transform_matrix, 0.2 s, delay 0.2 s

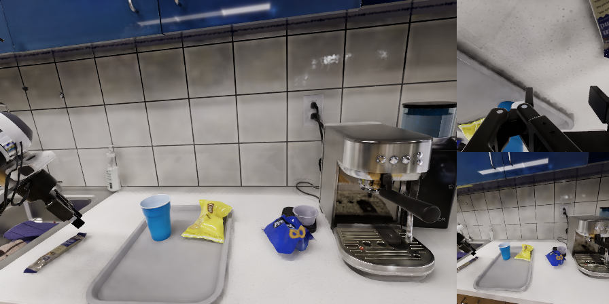R 445 213 100, 30 -36 -88, 63 77 -10, 62. Camera -3 -337 414, 94 22 -25, 21 -97 -7
matrix: -0.716 0.628 0.304 0.445 0.525 0.772 -0.359 0.213 -0.460 -0.098 -0.882 0.100; gripper: 0.062

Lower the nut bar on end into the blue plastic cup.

matrix: -0.932 0.178 0.315 0.387 0.162 0.984 -0.076 0.279 -0.323 -0.020 -0.946 0.116
